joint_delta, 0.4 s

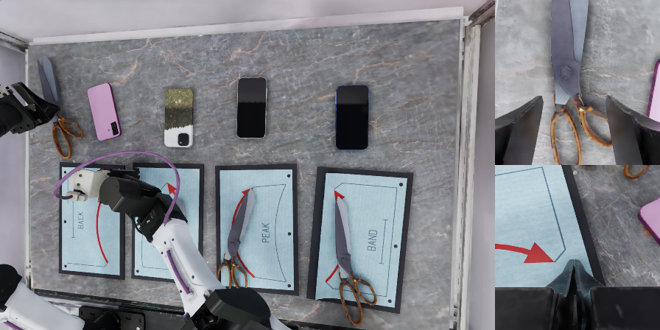R joints 50 159 128 10 -23 -9, 403 286 24, 24 92 -31, 97 -25 0, 0. L joints 15 141 128 -40 -1 -1, 572 459 60, 56 16 -81, 27 -96 0, 62. Camera 456 -199 681, -3 19 -98, 1 -98 -19

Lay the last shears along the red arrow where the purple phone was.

R500502507483503500500 L512514518517518523499
